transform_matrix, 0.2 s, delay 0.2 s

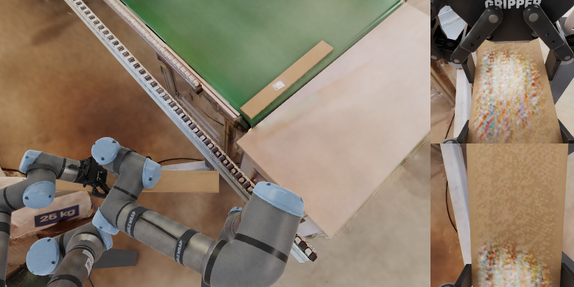R 282 49 622, -1 1 -100, -100 -5 1, 88. L 279 107 613, 3 -70 -71, -100 -4 -1, 82. Camera 21 -275 1606, 41 2 -91, 6 -100 0
right matrix: 0.048 -0.999 -0.007 0.282 -0.999 -0.048 0.006 0.049 -0.007 0.006 -1.000 0.622; gripper: 0.088
left matrix: 0.024 -0.999 0.031 0.279 -0.711 -0.039 -0.702 0.107 0.703 -0.006 -0.711 0.613; gripper: 0.082

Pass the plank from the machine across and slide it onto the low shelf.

right matrix: 0.048 -0.999 -0.005 0.283 -0.999 -0.048 0.004 0.039 -0.004 0.005 -1.000 0.666
left matrix: 0.024 -0.999 0.030 0.279 -0.710 -0.038 -0.703 0.107 0.704 -0.004 -0.711 0.613; gripper: 0.043
